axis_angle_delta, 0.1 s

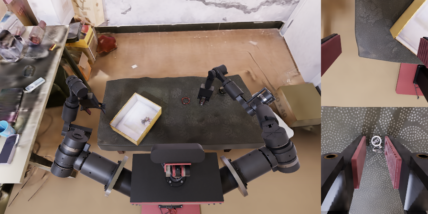R 576 -269 22, 1 0 -100, -33 -94 -1, 22. L 383 467 245, 2 -2 -100, 4 -100 2, 86. Camera -170 39 1327, 48 2 -88, -1 -100 -2

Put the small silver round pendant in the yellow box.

right position: -0.1 0.0 -0.5; rotation: -0.87 0.47 0.10 0.3; gripper: 2.5
left position: 0.0 0.0 0.0
